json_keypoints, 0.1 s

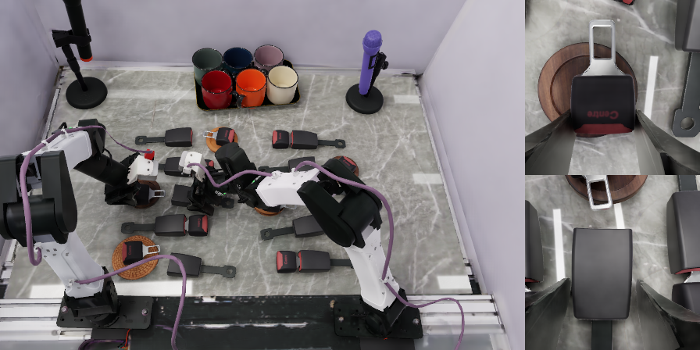R 295 144 26, 7 87 -49, 100 -8 0, 62. L 291 287 34, 3 -59 -81, -99 -10 4, 51. Camera -165 12 963, 49 -4 -87, 2 -100 6
{"right": {"points": [285.8, 40.4, 85.5, 253.5, 147.7, 26.1, 335.6, 140.9, 26.2]}, "left": {"points": [287.1, 358.0, 131.2, 255.2, 283.9, 35.5, 326.0, 290.9, 33.0]}}

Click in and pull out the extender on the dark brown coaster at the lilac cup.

{"right": {"points": [286.5, 41.1, 87.4, 254.8, 148.6, 28.3, 335.9, 142.0, 28.7]}, "left": {"points": [278.2, 356.9, 134.8, 284.5, 281.9, 40.2, 312.7, 290.2, 40.0]}}
